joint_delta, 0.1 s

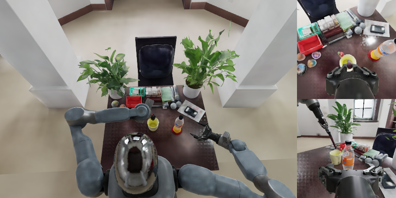R joints 35 -18 -101 98 65 25 -47, 357 -367 202, 61 72 -34, 76 -65 0, 102. L joints -28 -67 59 -110 -151 31 -76, 444 -71 238, 34 -21 -92, -50 -86 1, 18. Camera -92 -40 1299, 55 -1 -84, -5 -100 -2

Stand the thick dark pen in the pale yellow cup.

R500500500500500500500501 L523499525511546492526482
